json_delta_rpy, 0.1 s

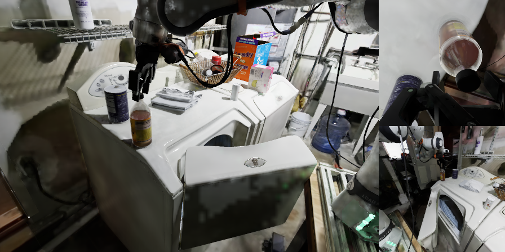R 726 152 178, 20 4 -98, -20 98 0, 59. Camera 355 615 427, 34 -78 -52, -90 -43 7

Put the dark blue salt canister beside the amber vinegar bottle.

{"arm": {"grip": 0.70}}
